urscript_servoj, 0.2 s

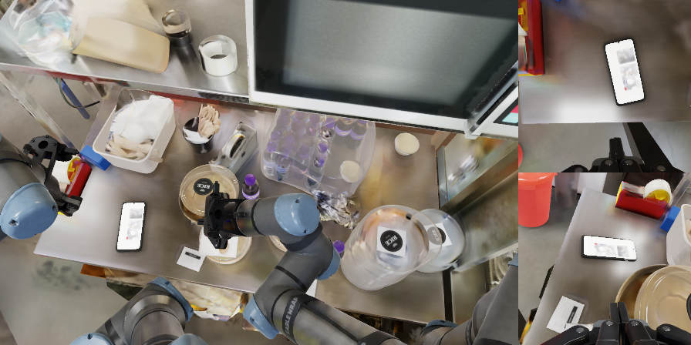R joints -29 -100 -128 1 106 -36, 333 175 219, 8 70 -71, 96 13 24, 4. L joints -36 -63 -125 -81 89 54, 290 470 275, 3 0 -100, 0 -100 0, 0. Camera 77 -6 1040, 45 8 -89, 17 -99 0
servoj([-0.5010, -1.7535, -2.2383, 0.0196, 1.8415, -0.6318]) # right
rq_move(244) # right
servoj([-0.6277, -1.0979, -2.1860, -1.4120, 1.5468, 0.9408]) # left
rq_move(254) # left

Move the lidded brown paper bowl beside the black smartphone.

servoj([-0.4675, -1.9896, -2.0955, 0.0475, 1.9913, -0.8161]) # right
rq_move(255) # right
rq_move(255) # left
